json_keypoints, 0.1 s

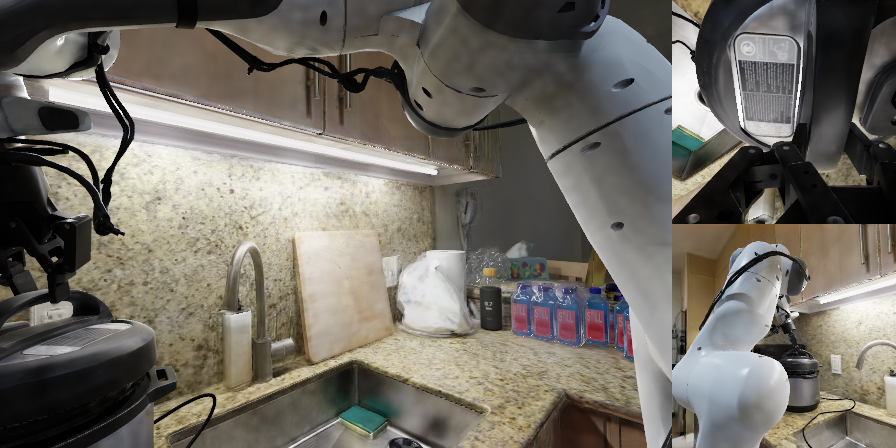R 553 360 312, 23 -28 -93, 72 69 -3, 28. Camera 56 408 375, 68 -74 2, -74 -68 -2
{"arm": {"points": [525.3, 394.2, 423.7, 535.3, 343.7, 312.7, 570.0, 377.0, 311.1]}}

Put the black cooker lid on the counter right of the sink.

{"arm": {"points": [521.5, 395.9, 445.3, 545.4, 357.1, 333.8, 559.7, 371.1, 333.8]}}
